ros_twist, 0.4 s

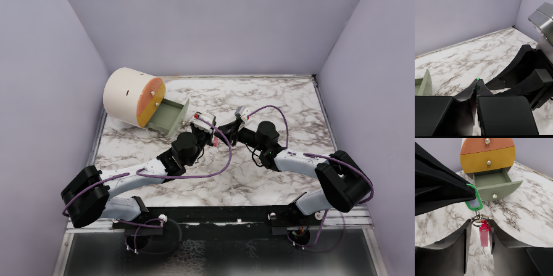R 295 -9 199, 50 87 -2, 86 -50 -9, 30. L 291 16 254, 87 -50 -1, -50 -87 0, 2. Camera -173 44 954, 50 -1 -87, -2 -100 0

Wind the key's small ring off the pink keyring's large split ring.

right_twist: {linear: {x: -0.001, y: 0.000, z: 0.000}, angular: {x: 0.01, y: 0.00, z: -0.01}}
right_gripper: {position: 0.020}
left_twist: {linear: {x: 0.002, y: -0.001, z: -0.001}, angular: {x: 0.00, y: 0.00, z: 0.00}}
left_gripper: {position: 0.000}
